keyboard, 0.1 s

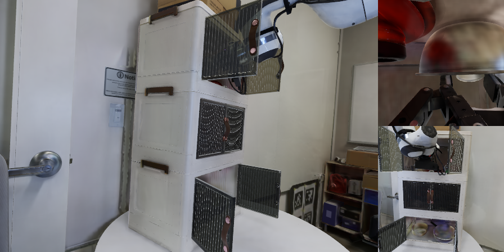R 4 -190 853, -88 39 28, -32 -5 -95, 45. Camera 440, 0 2 100, 100 -6 0

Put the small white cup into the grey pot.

-
